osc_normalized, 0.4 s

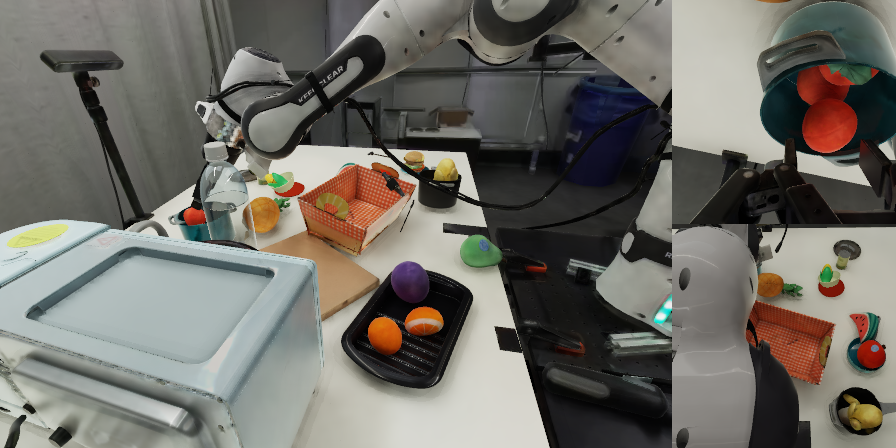R 882 -12 115, 53 7 -84, -26 96 -9, 50. Camera 412 573 434, 22 -84 -50, -97 -24 -3

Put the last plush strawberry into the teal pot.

[0.024, 0.006, 0.278, -0.006, 0.000, 0.001, -0.12]
